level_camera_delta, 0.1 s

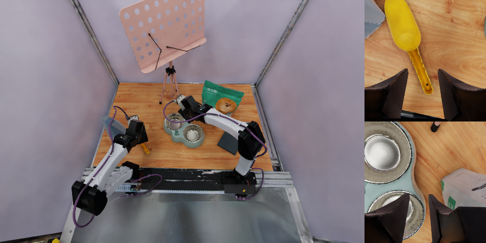R 36 804 519, -27 76 58, 71 -24 66, 31. L -261 844 385, -12 79 60, 97 -5 25, 49. Camera 941, -1 86 51, 100 1 0

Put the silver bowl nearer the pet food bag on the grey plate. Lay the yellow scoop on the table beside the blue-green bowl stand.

R469506526502488501499 L493511502500484501499
